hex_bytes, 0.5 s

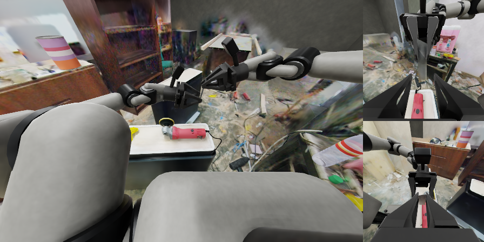R 87 171 355, -94 35 -1, -1 1 100, 16. L 69 223 353, 99 13 0, 0 -2 -100, 49. Base. Camera 1202, 1 71 70, 100 -1 0

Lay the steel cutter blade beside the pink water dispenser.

7677F26B68087C3807E4C83F7E164F8547D97DB04E800800800
